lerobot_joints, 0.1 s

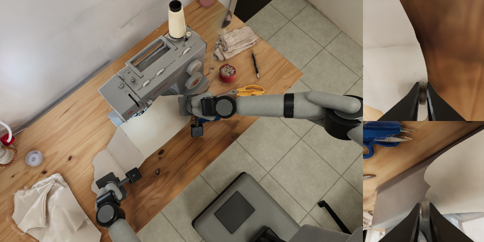R joints -62 16 -73 -63 -48 -3 -57, 594 -69 107, 41 -14 -90, 52 85 11, 11. L joints -40 33 -37 -52 -36 -10 -60, 548 332 20, 13 -4 -99, -98 15 -14, 9. Camera 374 163 962, 21 -19 -96, -66 -75 0
{"right_j1.pos": -61.9, "right_j2.pos": 16.1, "right_j3.pos": -72.8, "right_j4.pos": -63.3, "right_j5.pos": -47.8, "right_j6.pos": -3.3, "right_j7.pos": -56.8, "right_grip.pos": 12, "left_j1.pos": -40.4, "left_j2.pos": 33.1, "left_j3.pos": -36.6, "left_j4.pos": -52.0, "left_j5.pos": -35.7, "left_j6.pos": -10.0, "left_j7.pos": -60.2, "left_grip.pos": 10}

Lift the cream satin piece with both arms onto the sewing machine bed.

{"right_j1.pos": -61.9, "right_j2.pos": 16.1, "right_j3.pos": -72.8, "right_j4.pos": -63.3, "right_j5.pos": -47.8, "right_j6.pos": -3.3, "right_j7.pos": -56.8, "right_grip.pos": 0, "left_j1.pos": -40.4, "left_j2.pos": 33.1, "left_j3.pos": -36.6, "left_j4.pos": -52.0, "left_j5.pos": -35.7, "left_j6.pos": -10.0, "left_j7.pos": -60.2, "left_grip.pos": 0}
